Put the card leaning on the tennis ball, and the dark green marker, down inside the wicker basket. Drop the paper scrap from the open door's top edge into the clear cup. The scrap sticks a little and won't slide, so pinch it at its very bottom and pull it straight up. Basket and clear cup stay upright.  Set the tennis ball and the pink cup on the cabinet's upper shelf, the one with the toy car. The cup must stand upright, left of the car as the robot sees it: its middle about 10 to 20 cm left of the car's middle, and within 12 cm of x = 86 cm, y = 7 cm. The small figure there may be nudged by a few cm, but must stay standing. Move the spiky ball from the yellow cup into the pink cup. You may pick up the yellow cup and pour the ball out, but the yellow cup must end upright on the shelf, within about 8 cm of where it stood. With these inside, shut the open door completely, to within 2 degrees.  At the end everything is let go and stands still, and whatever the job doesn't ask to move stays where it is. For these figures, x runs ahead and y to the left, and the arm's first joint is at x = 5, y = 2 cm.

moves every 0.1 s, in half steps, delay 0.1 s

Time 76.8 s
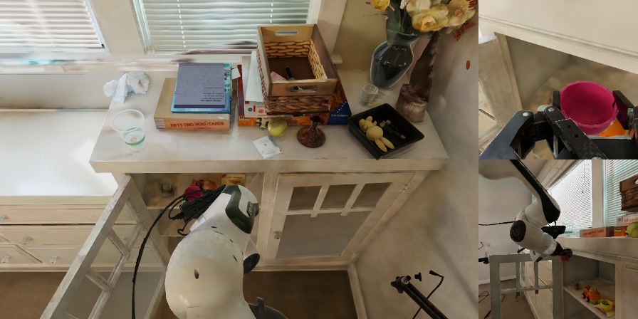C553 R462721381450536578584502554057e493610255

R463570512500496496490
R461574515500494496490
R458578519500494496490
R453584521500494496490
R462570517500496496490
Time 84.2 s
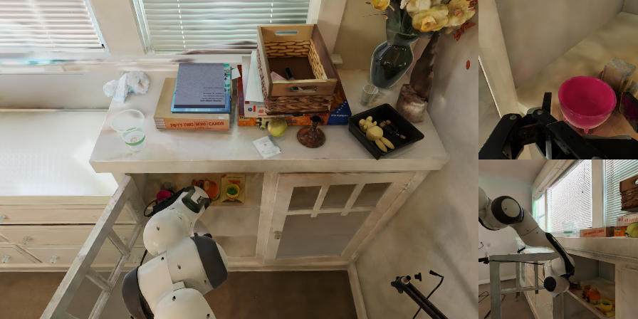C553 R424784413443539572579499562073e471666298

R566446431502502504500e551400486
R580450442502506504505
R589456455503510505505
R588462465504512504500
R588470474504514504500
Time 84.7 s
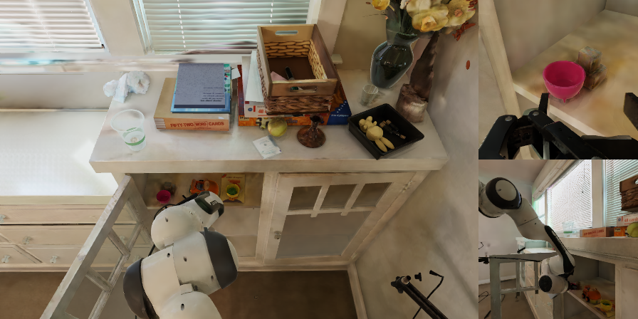C553 R439779405447540575581500558078e477654296

R589474480504514504500e557458498
R587476486504514504500e558464500
R591478495506516504505
R592480501506516504505
R581482502506514504500
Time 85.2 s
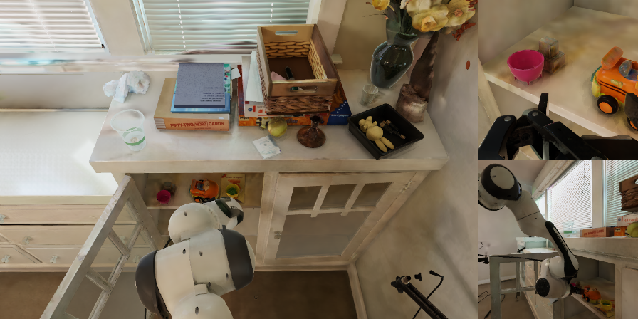C553 R457777404454540580587500550083e484649296

R581484504504514504500
R584486507505516502500
R581486509505514502500e551488504
R586486511505514502500e555490504
R589486512505516502500
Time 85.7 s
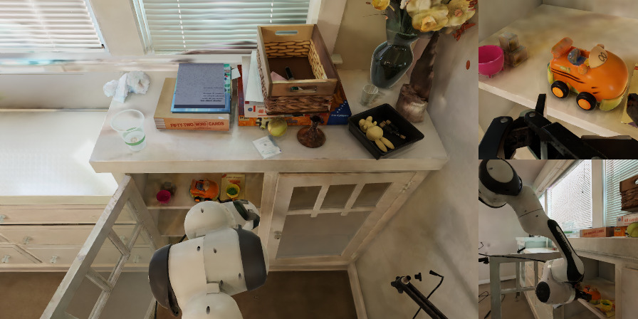C553 R473777404462540583591500542083e490648297

R584486512506514504500
R574486510506514504500
R565488510506512504500
R555488508505510502500
R547488508505508502500e543496501
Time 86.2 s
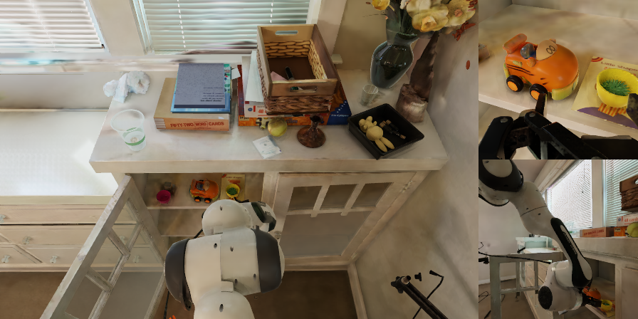C553 R488777406469539587594500534083e496647297

R539488507505508502500e540496500
R526488507505506502500
R521488507504504503500
R515488508
R514488506504502503500
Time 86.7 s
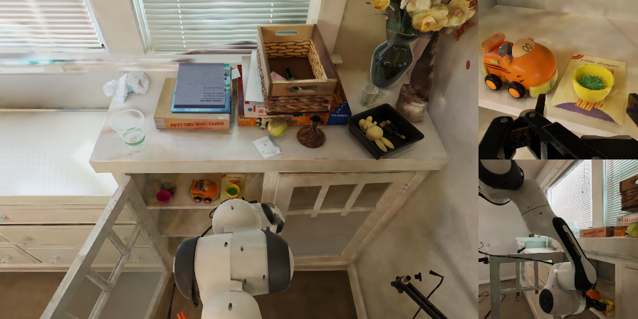C553 R495777406472539588595500530083e500647298

R515490508504502503500
R515490508504504503500
R517490507e538498499
R511490508e539498498
R508490507
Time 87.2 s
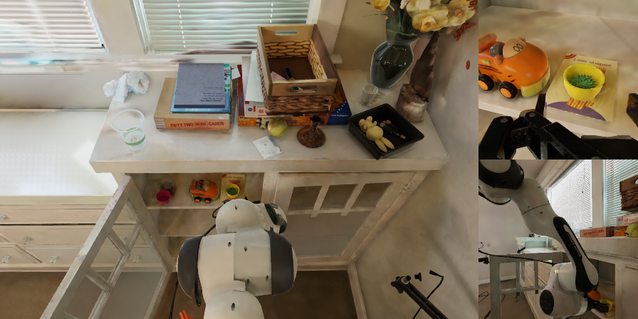C553 R498777407474539588596500528083e502647298

R504490509
R500490509
R496490509
R495490507
R497492508
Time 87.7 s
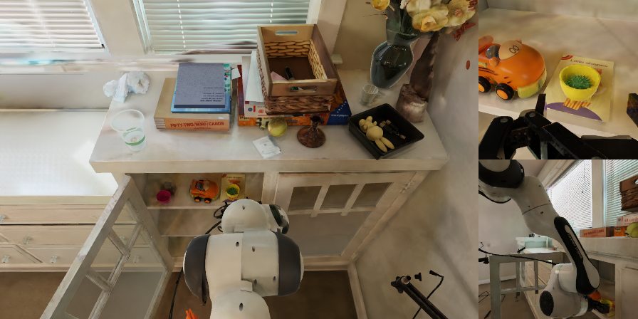C553 R498776407474538589596501528083e504647298

R503496505
hold
hold
R497504499
R496504500
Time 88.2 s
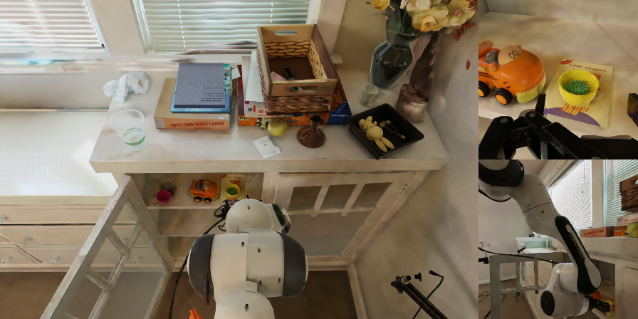C553 R499775408474537589596500528083e506647297

R497504499
hold
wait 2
R496510513
R494518528
R488530547
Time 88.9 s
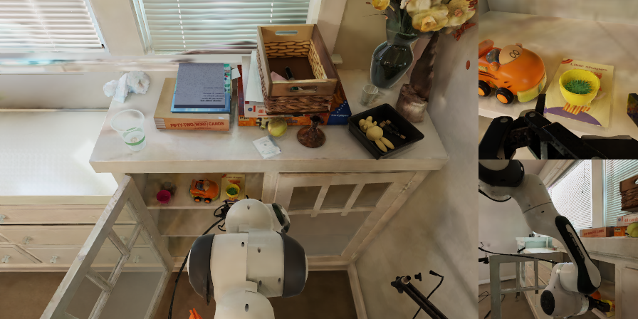C553 R498775408474537589596500528083e506648298

R484540557
R483546560
R487542545e505558524
R487538540e508552521
R489532537
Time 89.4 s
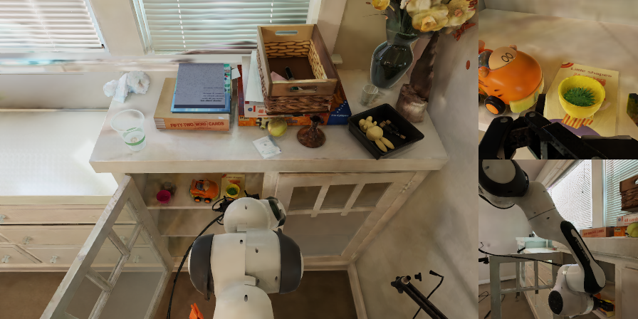C553 R496779416474538589596499529083e505654300

R496526536
R498524532
R496524529
R496524527
R495524525e519536511
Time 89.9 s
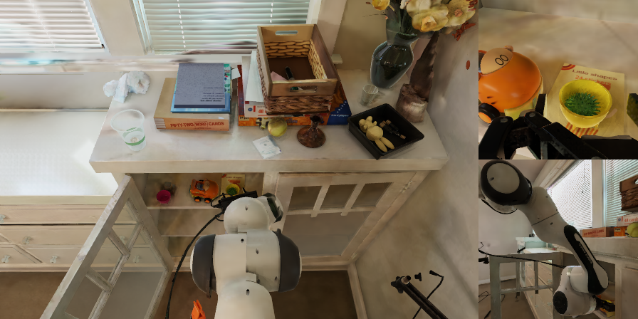C553 R495781420474538589596499528083e506658302

R495522525e521536510
R496520520
R503516514
R503516510
R499514507
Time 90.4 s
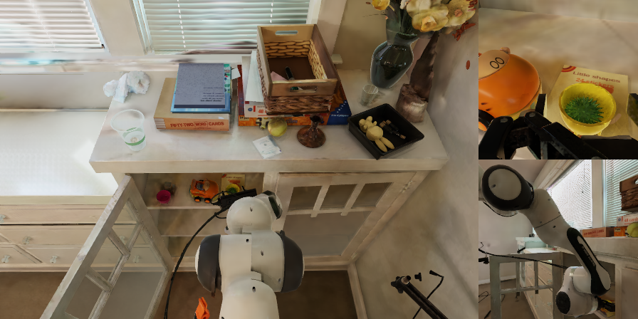C553 R495782423474538589596500528083e508661303

R498514505
R497514504
R499512503
R499510503
R501504502
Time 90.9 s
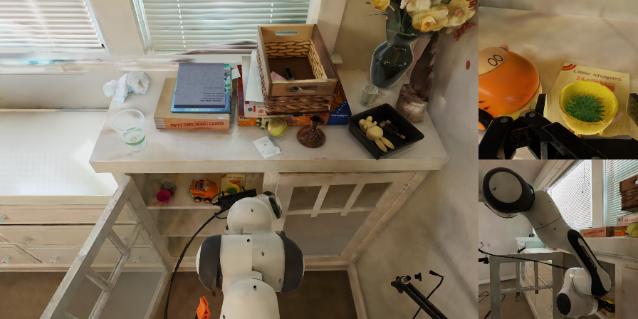C553 R494784424474538589596500528083e508663303

hold
hold
R500496500
hold
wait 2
R499498498500500500460
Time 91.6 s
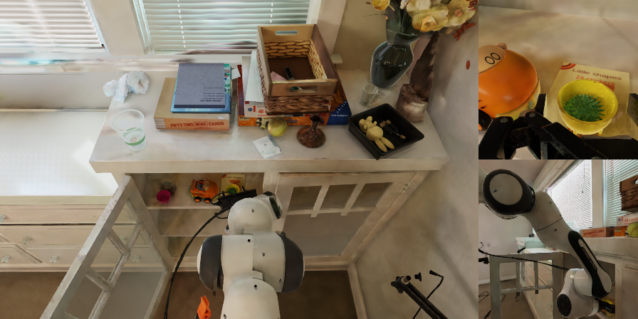C553 R494784424474538589596500528083e508664304

R499498498500500500460
R499498498500500500460
R499498498500500500460
R499498498500500500460
R499498498500500500460
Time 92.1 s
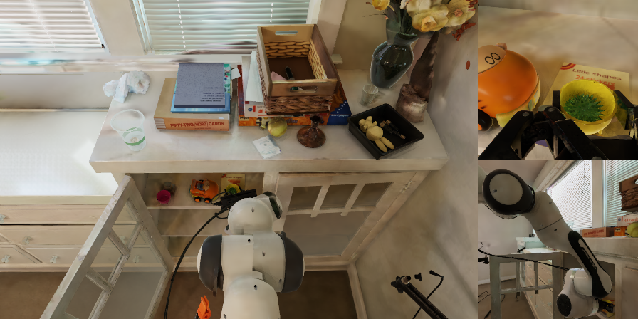C553 R494784424474537589596500528057e508664304

R499498498500500500460
R499498498500500500460
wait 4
R499488494
R500478491
R498458483
R497440477
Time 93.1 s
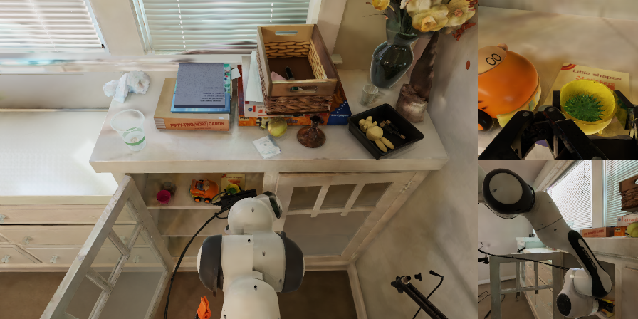C553 R494783424474537589596500528057e508661303

R483426462497500508490
R472420449494500514490e520412463
R457420437490498525490e521408458
R449422429487498531490
R441434431484498535490
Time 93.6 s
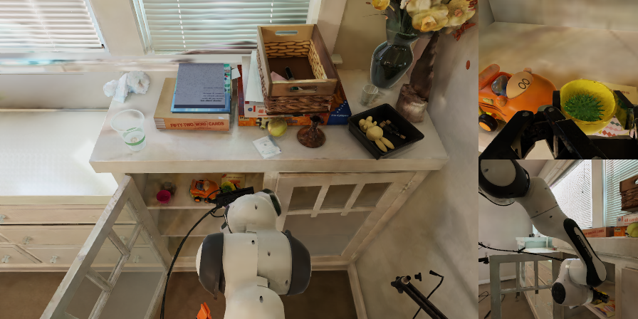C553 R488771418469537588595508530057e509651299

R431444438484498535490
R419462454484498535490
R411476466484498535490
R436488479487500527490
R436498489487500527490
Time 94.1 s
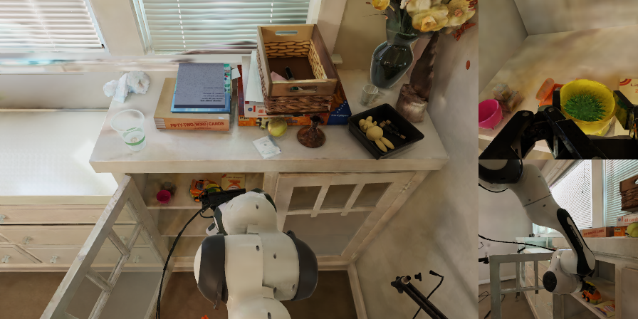C553 R472764410460536584591528531057e510643295

R433502496485500528490
R444504499486500525490
R432508503487500527490
R424512509485500528490
R437516512487500524490
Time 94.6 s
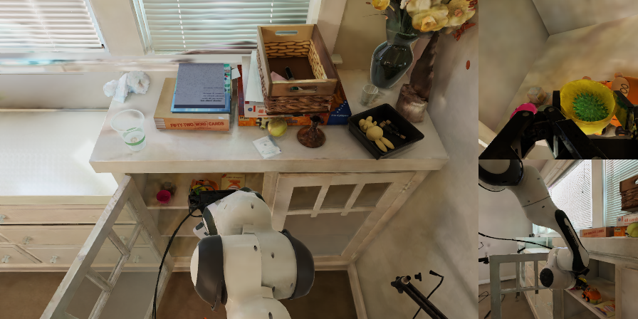C553 R459762408454535582586542530057e508644295

R428520516486500525490
R422524519485500528490
R436524519487500524490
R428528521487500524490
R421530522487500527490
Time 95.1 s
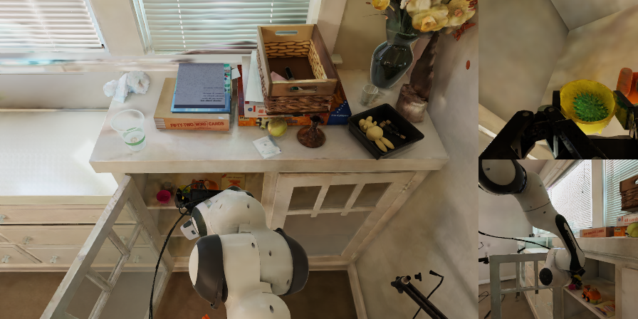C553 R446763409449533579579555528057e507648298

R438528520488500521490
R430532522487500522490
R424534522486500525490
R411536524483500529490
R407536524484498530490
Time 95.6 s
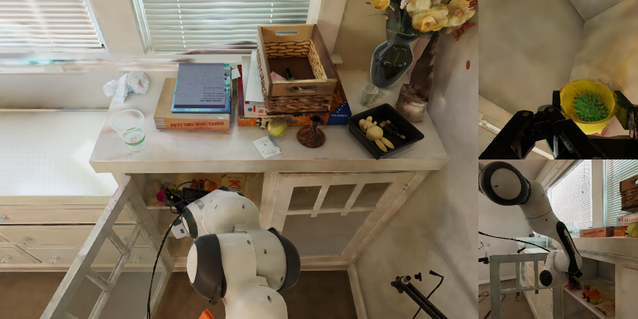C553 R433765410443529577570567526057e504654300

R428536522487500522490
R440534523487500520490
R451532522488500517490
R454528521490500516490
R458526519490500516490
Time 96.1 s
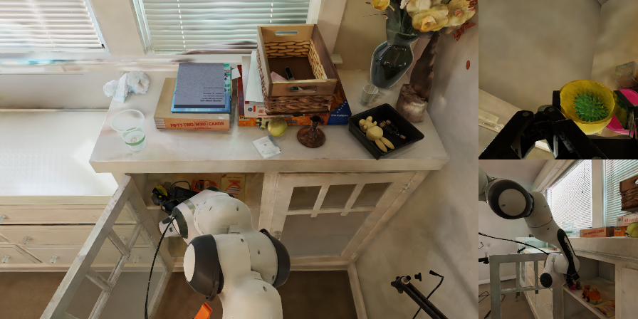C553 R422767411439526575561576523057e501661303

R462526517491500513490
R468526516492500511490
R470524515491502509490
R471522514491500509490
R470522513493500508490e488538508
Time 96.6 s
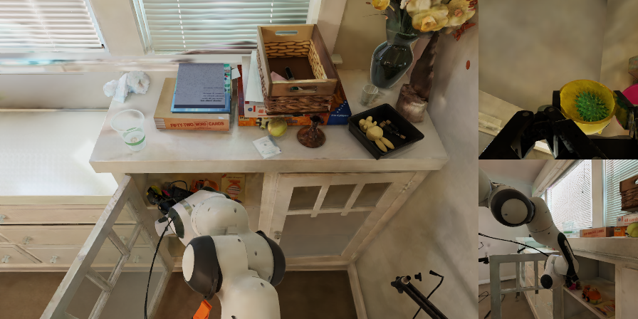C553 R417769412437524574557579522057e500665304

R473522513493500508490
R481522512493502508490
R490522512494502505490
R495520512494502505490
R496518511495502503490
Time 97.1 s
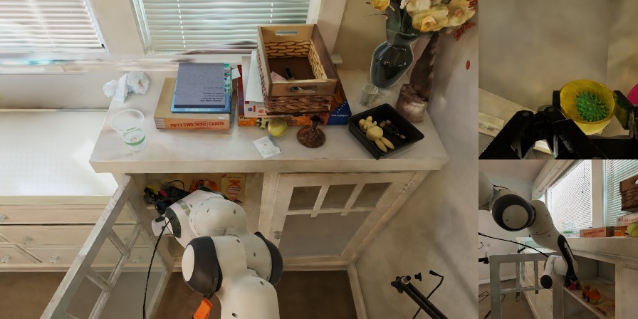C553 R414769413437524574555581521057e499667305

R496516511495502503490
R496516509495500503490
R495514507
R496512504
R495508503
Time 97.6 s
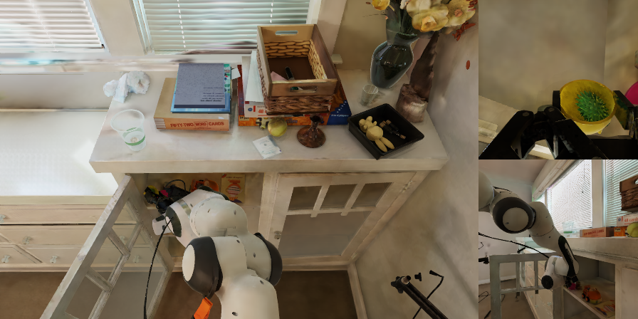C553 R414771414437524574554582519057e499669305

R496502500
hold
hold
hold
hold
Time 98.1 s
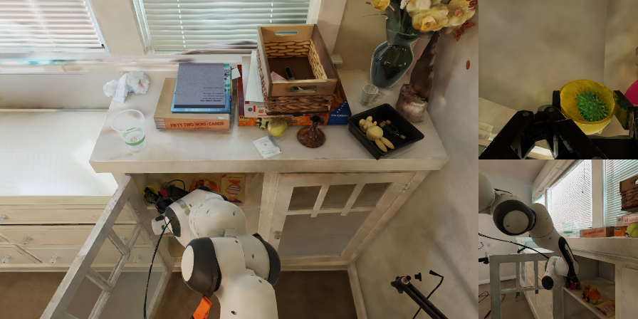C553 R413772414437524573554582519057e499670305

hold
hold
hold
hold
hold
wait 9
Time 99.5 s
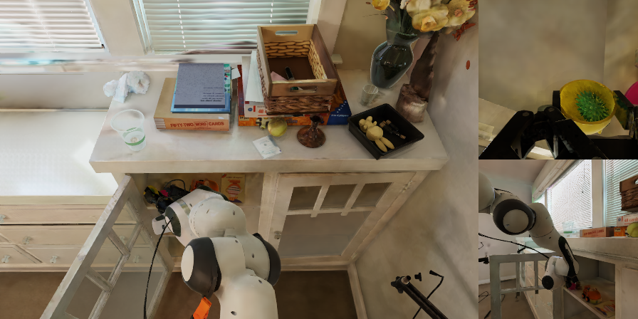C553 R413771414436525573554582519057e499670305

hold
hold
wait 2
R498500501498502505490
R498500501495504507490
R496500502487506515490
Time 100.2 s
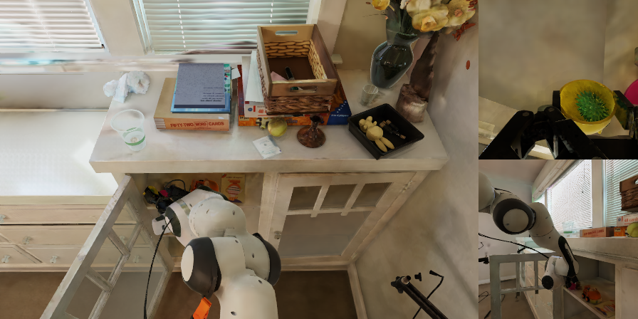C553 R413771414436525573553583518057e499669305

R496498502484508521490
R495498503479510526490
R496498502478510527490
R499502503476510528490
R502504504476512528490
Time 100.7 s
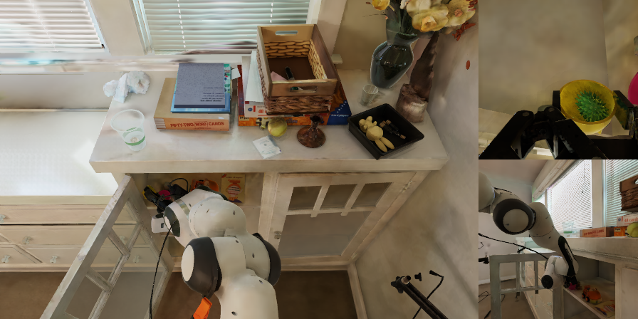C553 R412770413436525573542591506057e499669305

R503506505477512530490
R504508507477512530490
R504510509477512530490
R506508508477512530490
R508506512477512530490
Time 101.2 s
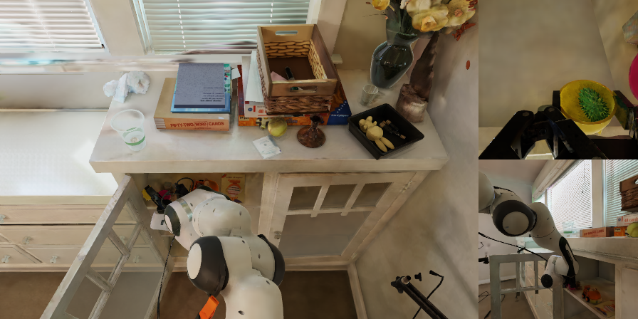C553 R412770413436525573526596489057e502670305

R509504513479512529490
R509504513479510529490
R510504515479510529490
R510504515477512530490
R511502517477512530490
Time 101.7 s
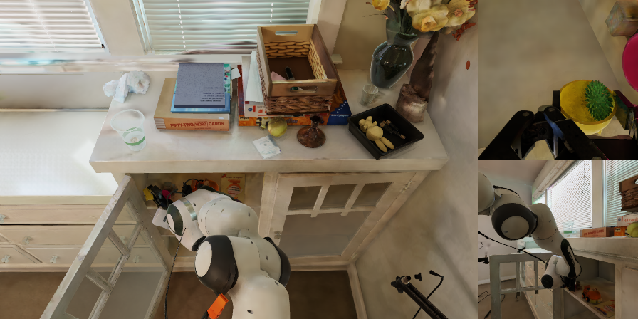C553 R413770412436525572511596476057e505672306

R512502519477512530490
R513502521479512529490
R513502522479514529490
R513502522479514529490
R512502523481512525490
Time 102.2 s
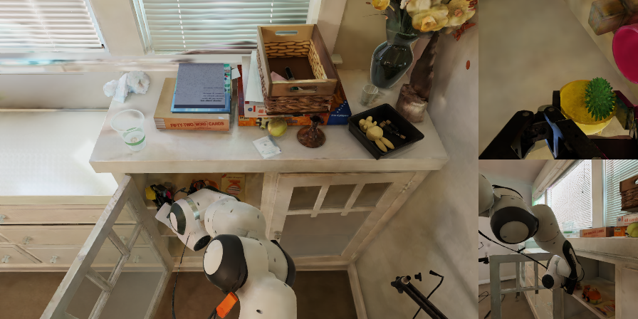C553 R415770412436526572492591460057e509674306

R512502523487510522490
R509502522492508515490
R509502522496506509490
R506502521498506505490
R504500522500504504490
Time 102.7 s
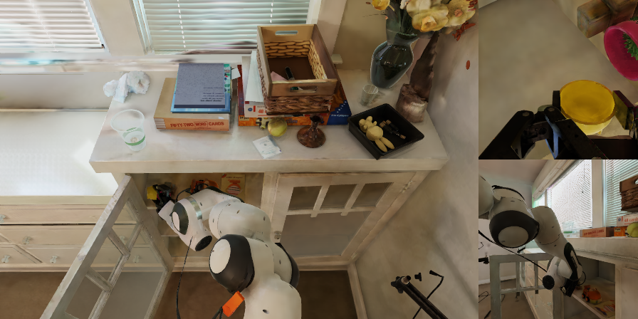C553 R416771413436526572483587454057e511676306

R504498521
R504500521
R505502520
R504504513
R502504508
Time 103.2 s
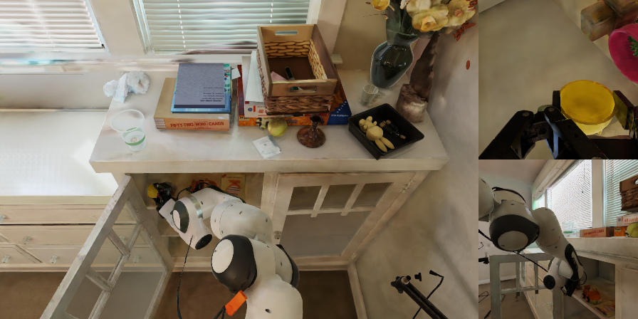C553 R417770415436525573481587454057e512678306

hold
hold
R496496497
R498496496
R501496497
